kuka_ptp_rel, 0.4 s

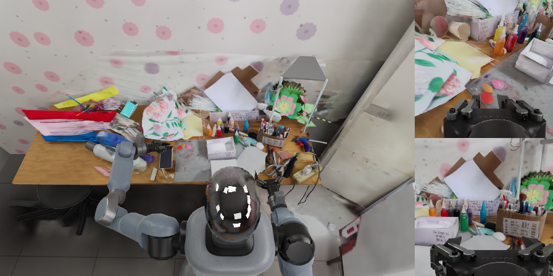R joints -97 79 34 127 8 -13 -4, 429 -223 149, 96 12 -25, 13 -99 4, 103. L joints 26 -42 -1 -60 -30 21 59, 621 311 78, 48 -66 -58, -73 -67 16, 30. Camera -187 42 1341, 56 3 -82, 2 -100 -3

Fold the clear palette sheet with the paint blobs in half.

L: PTP_REL {A1 4.23, A2 2.64, A3 -1.88, A4 -4.79, A5 -0.83, A6 -1.18, A7 -2.90}
